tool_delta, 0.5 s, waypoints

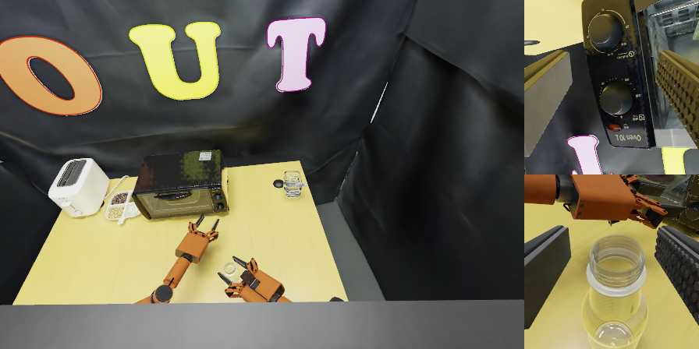R -103 719 248, -70 42 57, 63 0 78, 55. L -208 809 469, 22 31 93, -95 -17 28, 54. Base. Camera 919, 0 75 66, 100 0 0

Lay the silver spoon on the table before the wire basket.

R528569466494488504501 L500500500500500500502 B500500500
